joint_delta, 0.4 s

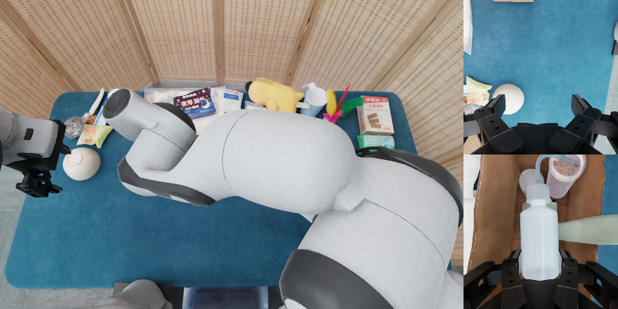R joints 21 24 28 -112 -25 120 98, 416 137 133, 2 -26 -97, -99 -17 3, 42. L joints 7 -37 16 -151 11 115 57, 321 396 292, -1 1 -100, -100 -6 1, 85. Camera 153 0 855, 37 0 -93, 3 -100 2

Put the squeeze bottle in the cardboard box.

R502515500505479517523460 L500500500500500500500501
